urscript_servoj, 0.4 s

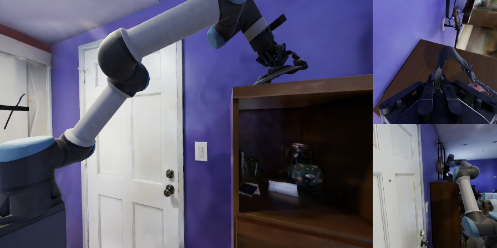R joints -243 -48 28 -108 -75 -5, 578 -689 511, 50 -42 -75, -75 -65 -14, 9. Camera -64 -657 293, 84 55 -1, 54 -84 -1
servoj([-4.2356, -0.8455, 0.4830, -1.8869, -1.3140, -0.0895])
rq_move(228)

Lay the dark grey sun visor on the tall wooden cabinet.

servoj([-4.2271, -0.8164, 0.4770, -1.8990, -1.3260, -0.0881])
rq_move(254)
